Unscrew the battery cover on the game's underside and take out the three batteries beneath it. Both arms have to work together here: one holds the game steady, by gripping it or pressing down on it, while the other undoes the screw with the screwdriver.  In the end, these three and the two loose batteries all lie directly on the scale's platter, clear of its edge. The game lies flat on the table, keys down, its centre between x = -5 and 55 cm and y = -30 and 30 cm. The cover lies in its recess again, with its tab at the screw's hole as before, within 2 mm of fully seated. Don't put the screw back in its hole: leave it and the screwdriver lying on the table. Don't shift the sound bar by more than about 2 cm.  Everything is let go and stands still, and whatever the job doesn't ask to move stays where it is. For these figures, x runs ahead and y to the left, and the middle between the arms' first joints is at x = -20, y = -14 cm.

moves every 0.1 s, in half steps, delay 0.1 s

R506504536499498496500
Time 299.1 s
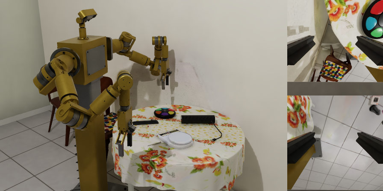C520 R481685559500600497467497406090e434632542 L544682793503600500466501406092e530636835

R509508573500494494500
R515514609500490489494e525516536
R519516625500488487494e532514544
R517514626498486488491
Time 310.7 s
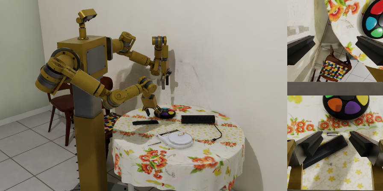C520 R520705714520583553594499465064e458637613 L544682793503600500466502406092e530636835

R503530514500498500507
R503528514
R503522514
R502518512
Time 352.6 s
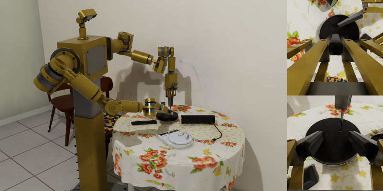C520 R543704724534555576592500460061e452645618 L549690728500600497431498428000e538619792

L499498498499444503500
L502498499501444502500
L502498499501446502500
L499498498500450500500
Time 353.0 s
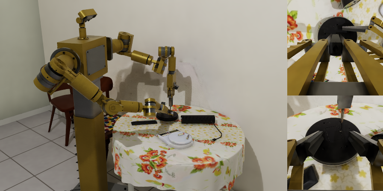C520 R543704724534555576592500460061e452645618 L549690728500600498469498405000e538620791

L500498500500452500500
L498498501499454503500
Re505496490 L498498501499454503500e494514494
Re505496490 L500498500500456500500e493514492
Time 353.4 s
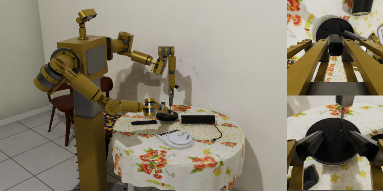C520 R543704724534555577592500460061e452645618 L549689728500600497506497400000e537621790

R499502496 L495498498501456502500
L497494499501458502500
L500494500498460501500
L500488500498478501500
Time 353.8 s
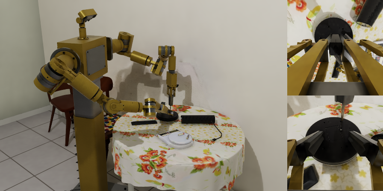C520 R543704724534555576592500460061e453644617 L549689728500600498539498408000e536623788

L497484499
L496480495
L493476492
R503494501 L486470486
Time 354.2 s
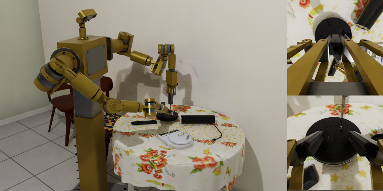C520 R543704724534555576592500460061e453644617 L549686728500600498544498410000e536622787

R504486505 L481466481
R501476491 L488478485
R496468478 L497494492
R497468467
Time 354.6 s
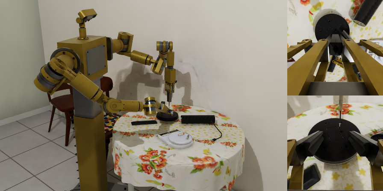C520 R543702723533556576591501459061e453644615 L546681726500600497544498410000e536619785

R498470465
R499482479
R501496491
R500498500
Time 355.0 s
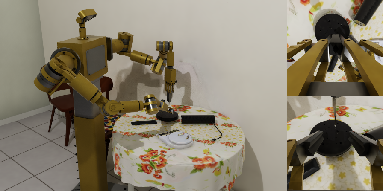C520 R543697717534556576591500459061e453646609 L546681725500600497544498410000e536619784

hold
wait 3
R501502510499500498487
R505502520499500498487
R507502525500500500476
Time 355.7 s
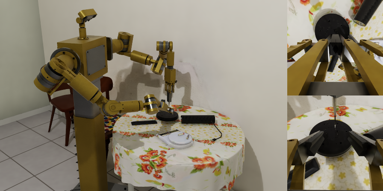C520 R543698718534556576591500459054e453645609 L546681725500600497544498410000e536619784

R507500525502500499485
R507498525502500499477
R507502525500502500486
R503498516500500500471
